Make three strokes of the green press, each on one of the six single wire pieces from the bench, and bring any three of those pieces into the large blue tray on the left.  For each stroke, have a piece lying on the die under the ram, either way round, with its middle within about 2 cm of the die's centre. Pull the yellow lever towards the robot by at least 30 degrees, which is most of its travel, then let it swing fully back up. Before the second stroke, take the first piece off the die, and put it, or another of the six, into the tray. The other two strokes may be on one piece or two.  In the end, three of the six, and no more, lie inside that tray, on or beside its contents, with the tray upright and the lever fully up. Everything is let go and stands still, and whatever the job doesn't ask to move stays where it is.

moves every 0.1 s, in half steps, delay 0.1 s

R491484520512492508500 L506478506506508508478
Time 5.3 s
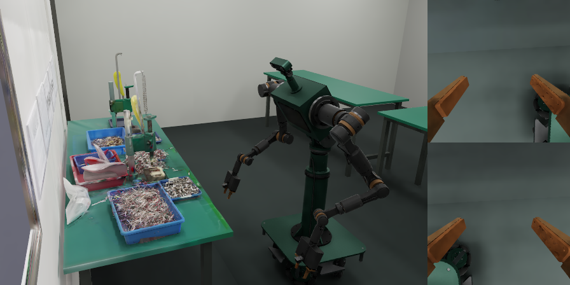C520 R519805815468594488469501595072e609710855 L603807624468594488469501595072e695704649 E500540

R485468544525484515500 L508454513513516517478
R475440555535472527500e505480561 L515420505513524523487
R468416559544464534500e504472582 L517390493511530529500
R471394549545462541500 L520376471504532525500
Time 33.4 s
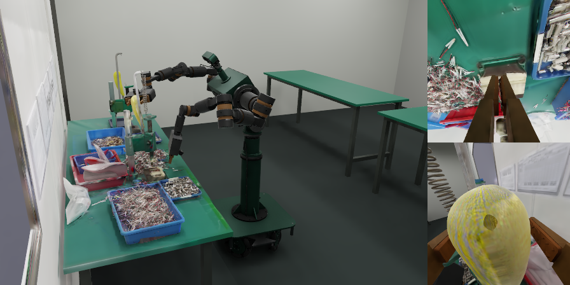C520 R401615698494507400401515507061e445595834 L441693697474596495517500401002e510602645 E500540

hold
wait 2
L508490475500496500499
L516480453500492500499
L519472420501490503499
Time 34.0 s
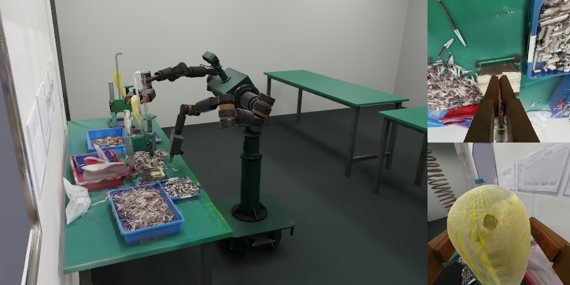C520 R401615698494507400401515507061e445595834 L442691693474596495519500402002e514602643 E500540

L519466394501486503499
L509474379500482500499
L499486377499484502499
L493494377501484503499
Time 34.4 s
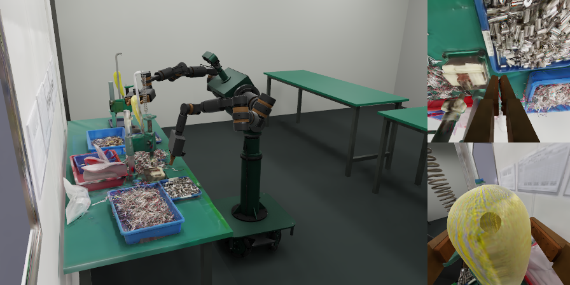C520 R401615698494507400401515507061e445595834 L445686674474596493527500404002e527603636 E500540

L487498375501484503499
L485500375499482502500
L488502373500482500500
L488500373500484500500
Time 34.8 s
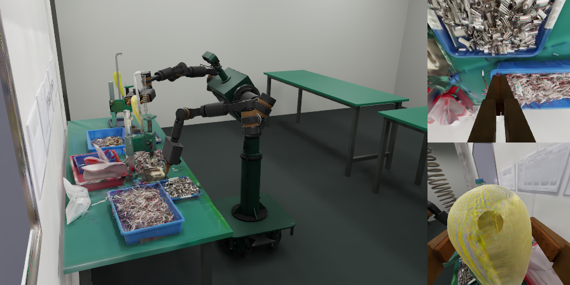C520 R401615698494507400401515507061e445595834 L443685643474596489540500408000e535606632 E500540

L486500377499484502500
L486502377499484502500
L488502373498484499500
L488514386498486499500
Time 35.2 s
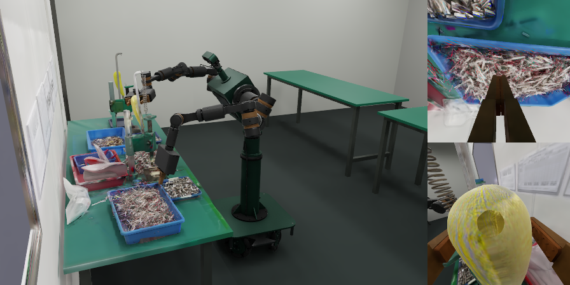C520 R401615698494507400401515507061e445595834 L440685615474596486550501414000e534607632 E500540

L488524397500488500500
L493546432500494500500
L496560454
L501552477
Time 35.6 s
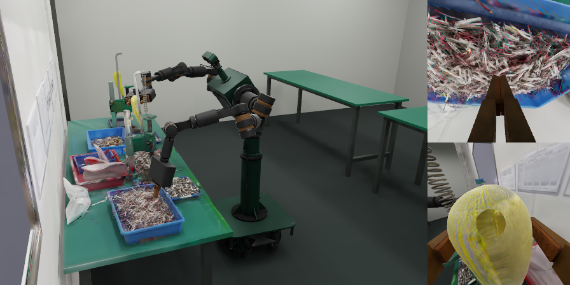C520 R401615698494507400401515507061e445595834 L437690597475595483556501417000e528610633 E500540

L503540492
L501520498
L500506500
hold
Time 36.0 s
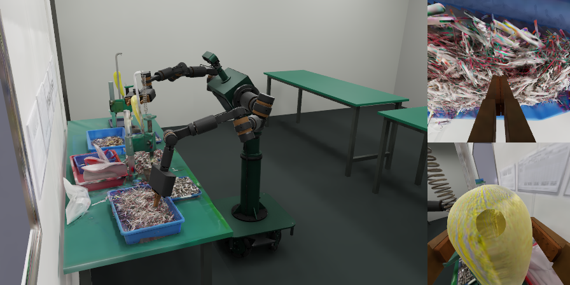C520 R401615698494507400401515507061e445595834 L438699595475595484556500417000e526614634 E500540

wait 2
L498476506501494498530
L496450511503490497530
L485436539504472495540
L474430565504452493540
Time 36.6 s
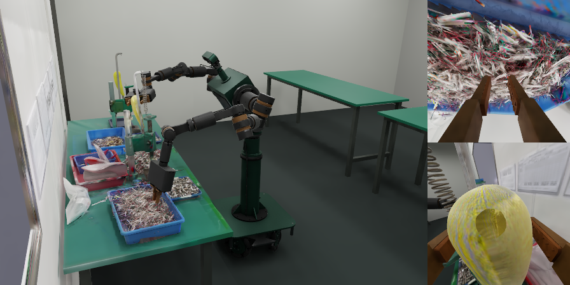C520 R401615698494507400401515507061e445595834 L438694596478596484559500419018e525612634 E500540

L463458591509438492540
L455490607511426493531
L454502615510422495519
L454504617510422495508
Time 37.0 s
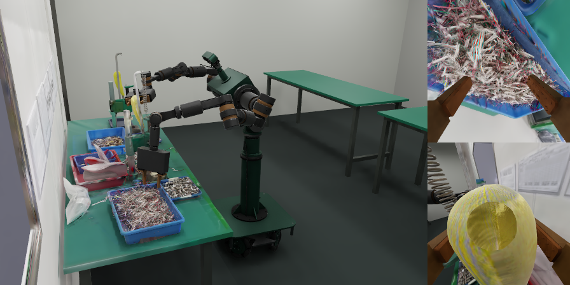C520 R401615697494507400401515507061e445595833 L430685617492598484594501465068e510603645 E500540

L456504612510426497500
L457508608511428499500
L465524585510442501500
L473540561506454502500
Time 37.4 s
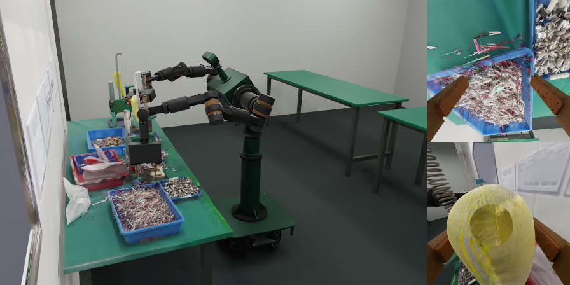C520 R401615697494507400401515507061e445595834 L421687641501600491598501521072e495603658 E500540

L483546543504466499500
L486546529504476501500
L493528515502488501500
L501508503
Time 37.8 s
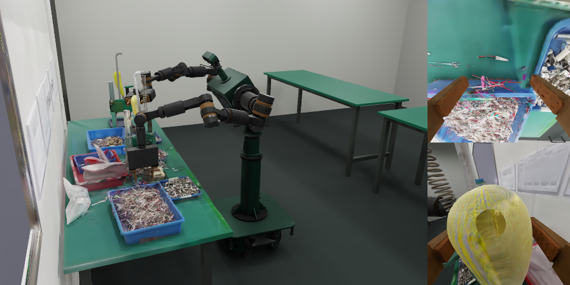C520 R401615698494507400401515507061e445595834 L417695649502600495590501544072e490608663 E500540

hold
hold
L497518503502484501500
L496538507502468501500
L497550508500464500500
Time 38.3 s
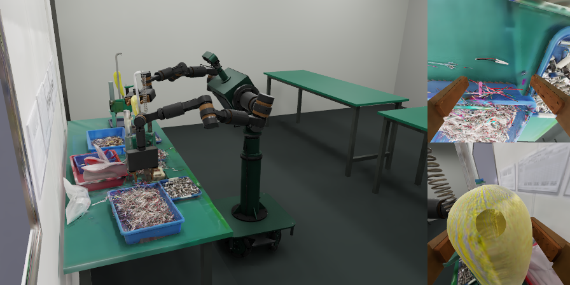C520 R401615698494507400401515507061e445595834 L417697650502600496587501549072e489609663 E500540

L496554507500464500500
L499546504500478500500
L501542503500490500500
L502522501
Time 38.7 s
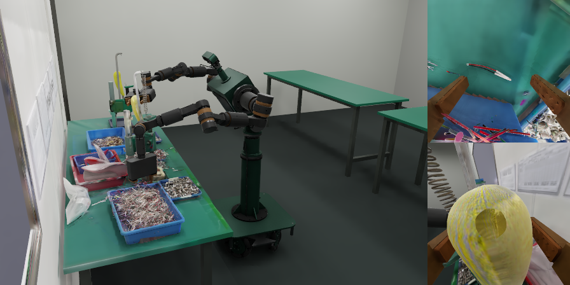C520 R401615698494507400401515507061e445595834 L416708651502600497573501568072e487615665 E500540

L502506501
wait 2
L499502502
L500504500
hold
L500504500
L499504502
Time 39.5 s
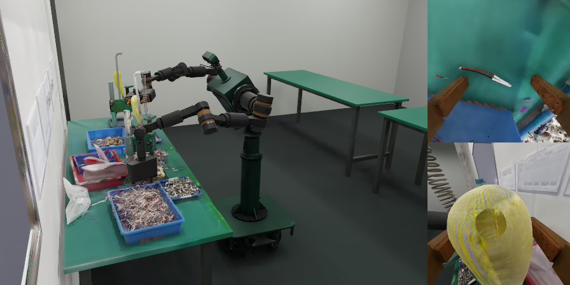C520 R401615698494507400401515507061e445595834 L416711651502600497572500569072e487617665 E500540

hold
L500504500
L500506500
hold
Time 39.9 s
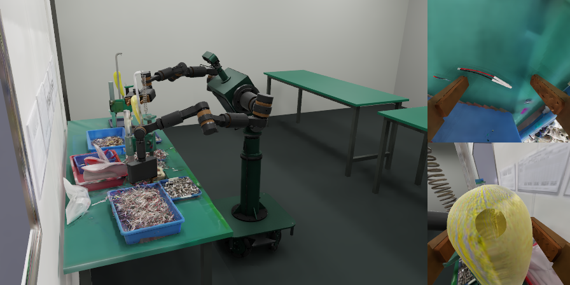C520 R401615698494507400401515507061e445595834 L416712651502600497572500569072e487617665 E500540

L500504500
L500504500
hold
L500504500
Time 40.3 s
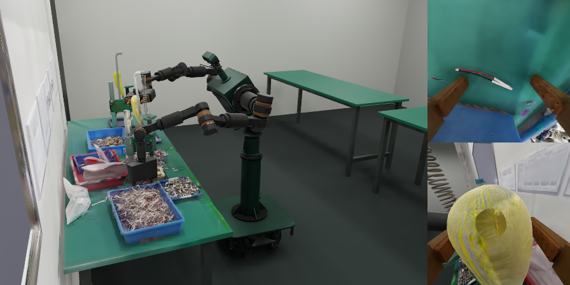C520 R401615698494507400401515507061e445595834 L416712651502600497572501569072e486618665 E500540

L500504500
hold
L499504502
L499504502
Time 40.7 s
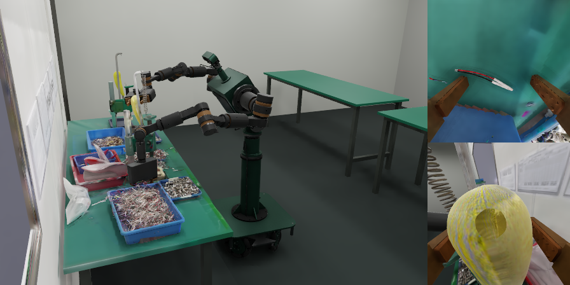C520 R401615698494507400401515507061e445595834 L416713651502600497572501569072e486618665 E500540

L500500500
hold
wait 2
L499502504502492501488
L497500508503484499488
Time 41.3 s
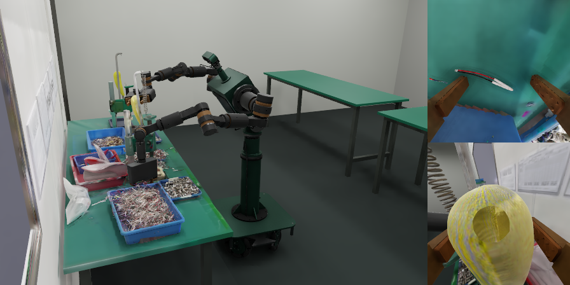C520 R401615697494507400401515507061e445595834 L416713651502600497571500570069e486618665 E500540

L497500508502478501480
L495500509501476503484
L497500509502478501478
L497500508502480501483
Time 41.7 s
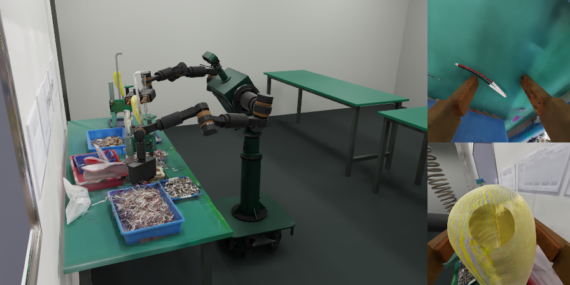C520 R401615697494507400401515507061e445595833 L415713653502600499559500581045e486618666 E500540

L499500504500490500481
L499500502500498500487
L499500502500500500494
hold
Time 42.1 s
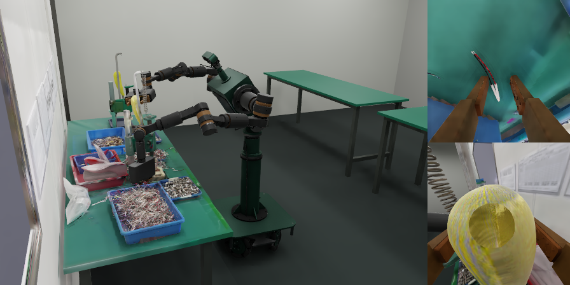C520 R401615697494507400401515507061e445595833 L415713653501600499553500585024e486618666 E500540

hold
hold
L500500500500500500477
L500500500500500500477
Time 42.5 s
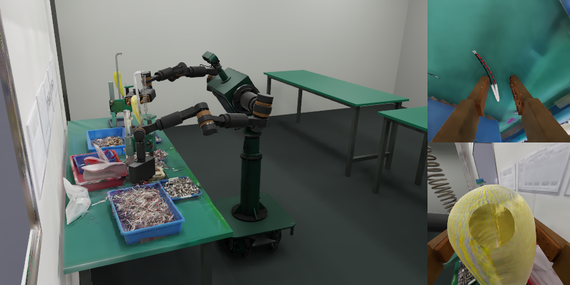C520 R401615697494507400401515507061e445595833 L415713653501600499553500585019e486618666 E500540

L500500500500500500486
hold
hold
hold
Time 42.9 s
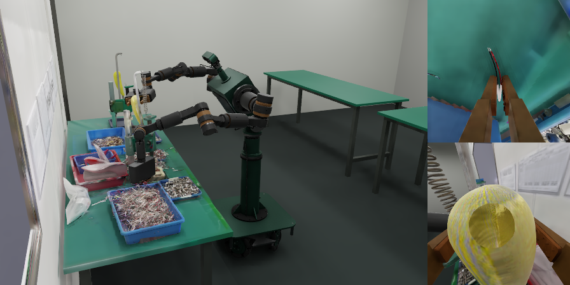C520 R401615697494507400401515507061e445595833 L415713653501600499553500585005e486617666 E500540

L501476498499502502496
L501450496499506502496
L501420492500512500496
L502398488498518499496
L500416487497518501496
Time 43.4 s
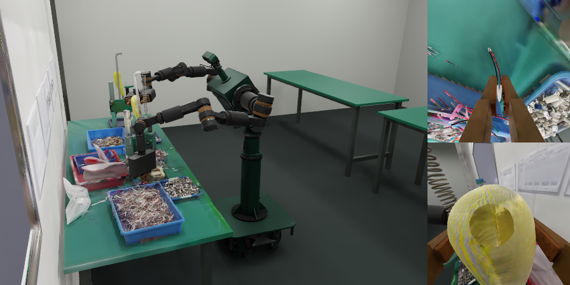C520 R401615697494507400401515507061e445595833 L416701653502600499559500581005e488612665 E500540

L499438489498516499496
L499470496500508500496
L496492499
hold
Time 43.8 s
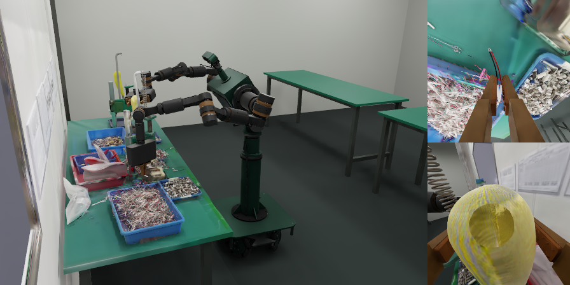C520 R401615697494507400401515507061e445595833 L416690651502600498566500575005e489606664 E500540

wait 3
L508494477499518497496
L517488457497534497496
L528486431495554496496
L534484412493574496496
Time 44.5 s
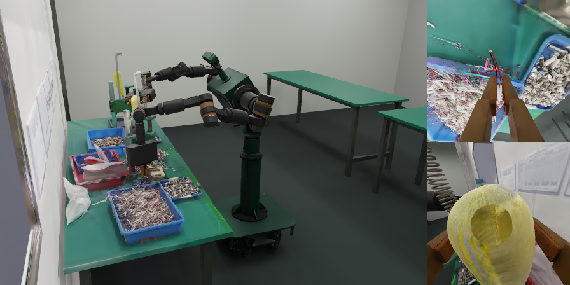C520 R401615697494507400401515507061e445595834 L419688644503600495580500560005e491607662 E500540

L533488410491580497496
L534494412489582496496
L535498417488584498496
L533500416487584502496
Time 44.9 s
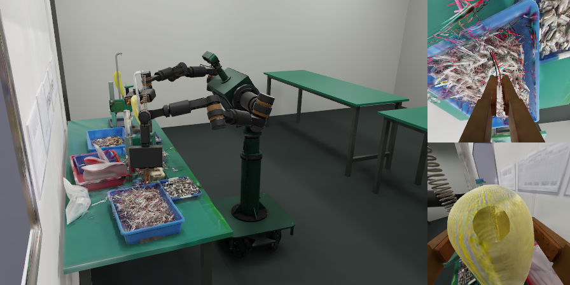C520 R401615698494507400401515507061e445595834 L426686625500599485600500500005e500607652 E500540

L534500419489584502496
L535498417490584505496
L533510420491576508496
L534520423493570508496
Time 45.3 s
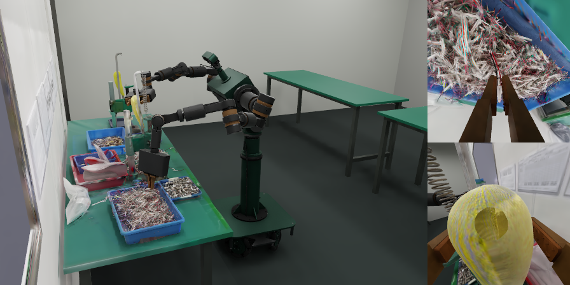C520 R401615698494507400401515507061e445595834 L432686607485597480579500438005e516608640 E500540

L526536443496544505496
L520550458497522503496
L512544479499512502496
L506536494
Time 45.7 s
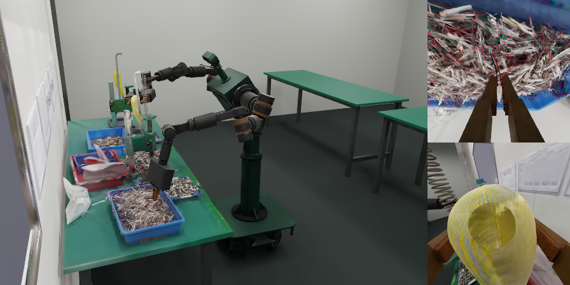C520 R401615697494507400401515507061e445595833 L437693595476595483556500417005e526614634 E500540

L503518499
L502506501
L500502500
hold
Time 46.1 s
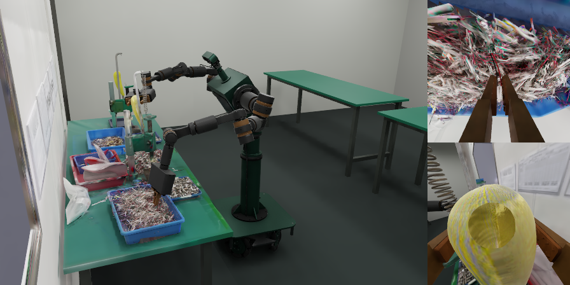C520 R401615697494507400401515507061e445595833 L437697595475595483556500417005e527616633 E500540

L500500500500500500518
L500500500500500500518
L500500500500500500512
hold
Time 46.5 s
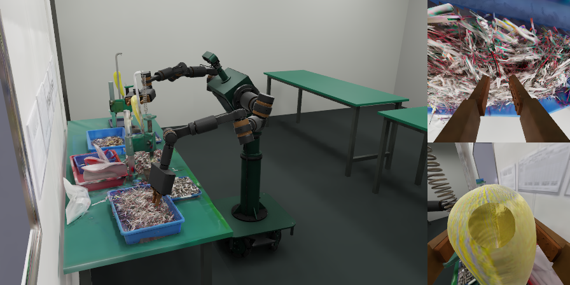C520 R401615697494507400401515507061e445595833 L437697595475595483556500417022e527616633 E500540

hold
hold
hold
L500474506
L502448513
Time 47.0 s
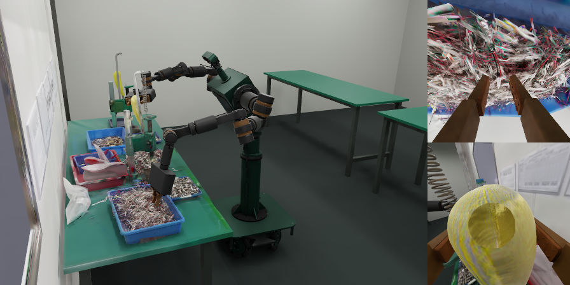C520 R401615697494507400401515507061e445595833 L438696595476596484556500417022e527616633 E500540

L506442551500500500522
L513444585501502498522
L516470609501504498513
L517494618501504498500
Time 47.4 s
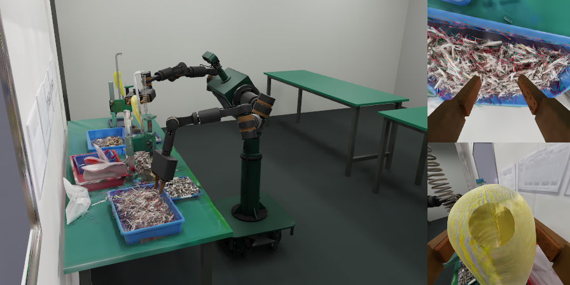C520 R401615697494507400401515507061e445595833 L440685609477596484555500417043e532610632 E500540

L519504625503504497500
L520506623503504497500
L521508623501506496500
L521510623501506496500
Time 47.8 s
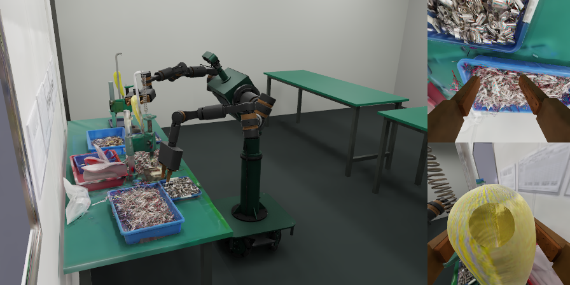C520 R401615697494507400401515507061e445595833 L444686632479597486554500416044e535608632 E500540

L520512623
L521516623501504498500
L521518623501506496500
L521518623503506497500
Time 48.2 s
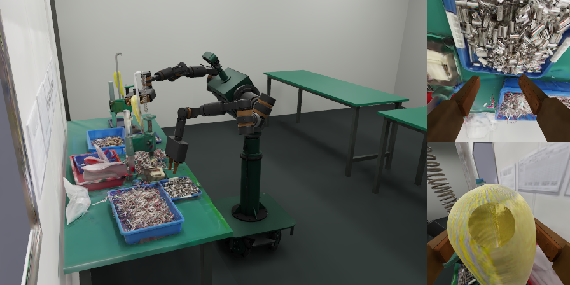C520 R401615697494507400401515507061e445595833 L448689659480597487553500415044e531606634 E500540

L521518623503504497500
L520518621501504496500
L521518625501506496500
L521518623501506496500
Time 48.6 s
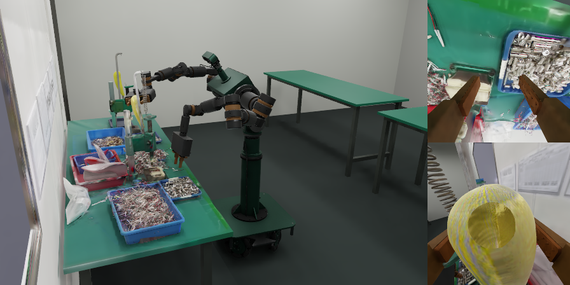C520 R401615697494507400401515507061e445595833 L453693689482598490550500414044e516601642 E500540

L520518616501504496500
L520516616501504496500
L516512590
L512510565499504497500
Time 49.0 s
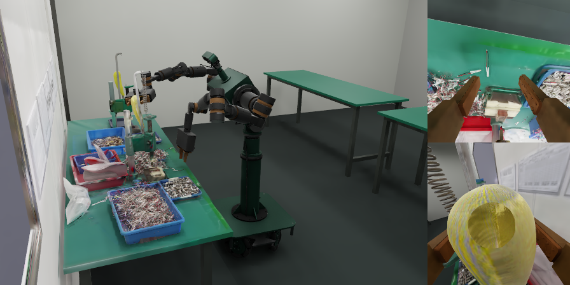C520 R401615697494507400401515507061e445595833 L457696711484598492549500413044e502598654 E500540

L506506534
L501502509
hold
hold
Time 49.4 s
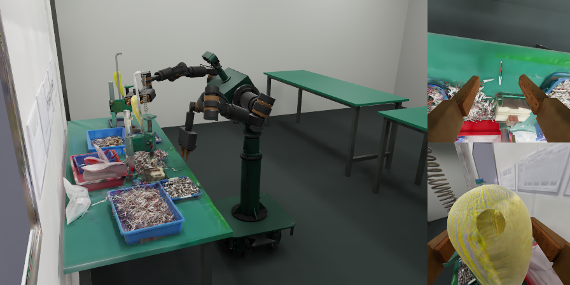C520 R401615698494507400401515507061e445595834 L458697720485599492547500412044e496598660 E500540

L494528494501500503477
L489556488501498503477
L492564487500498500486
L493564489
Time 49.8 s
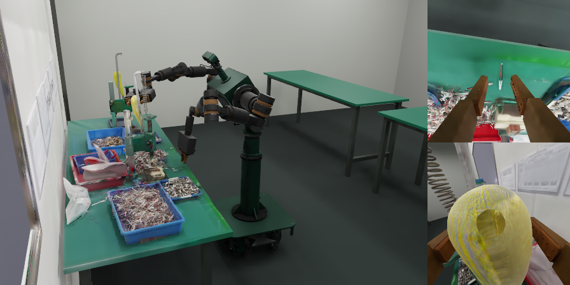C520 R401615698494507400401515507061e445595834 L456704719483598492547501412025e495602659 E500540

L497546495
L501526498
L500512500
hold
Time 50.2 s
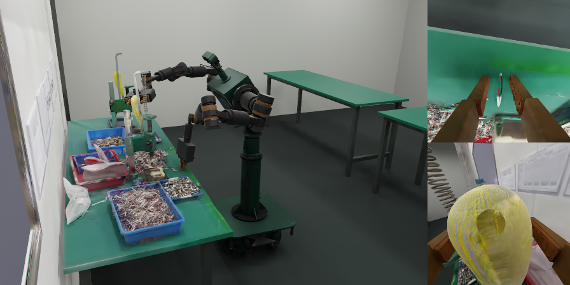C520 R401615698494507400401515507061e445595834 L455712718484598492548501412023e493608659 E500540

L500500500 B500500500
hold
hold
hold
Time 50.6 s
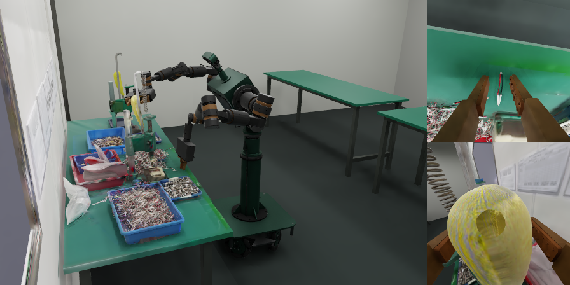C520 R401615698494507400401515507061e445595834 L455712718484598492548501412023e493608659 E500540

hold
L500502500
L500504500
hold
L500502500
L498504499
hold
L500504500
L502504501
hold
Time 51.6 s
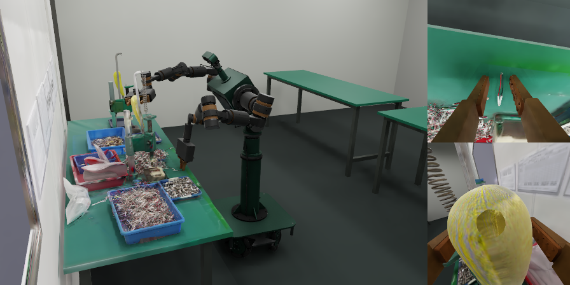C520 R401615698494507400401515507061e445595834 L455712718484598492548501412023e493608659 E500540

L500500500
hold
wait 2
L500500500500500500477
L500500500500500500477
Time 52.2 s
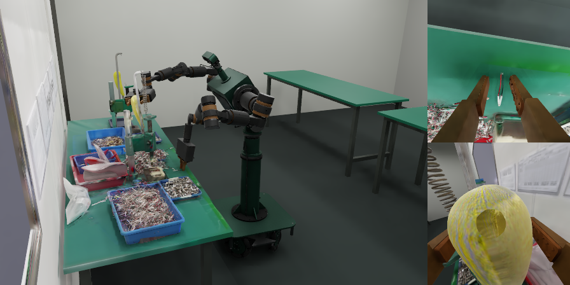C520 R401615698494507400401515507061e445595834 L455712718484598492548501412023e493608659 E500540

L500500500500500500486
hold
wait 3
L500472500
L500442500
